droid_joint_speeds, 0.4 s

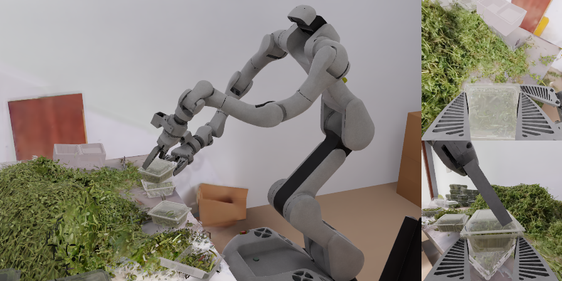R joints -33 -51 -67 -77 49 34 6, 580 -101 84, 77 62 -16, 63 -78 0, 101. L joints 16 -11 25 -78 49 71 -65, 628 -85 137, 36 -42 -83, -75 -66 0, 105. Camera 1027 1683 884, -32 -88 -34, -94 35 0

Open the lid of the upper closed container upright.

[0.00, 0.00, 0.00, 0.00, 0.00, 0.01, 0.00, 0.19, 0.57, 0.19, -0.22, -0.77, -0.34, -0.34, 0.22, 0.18]
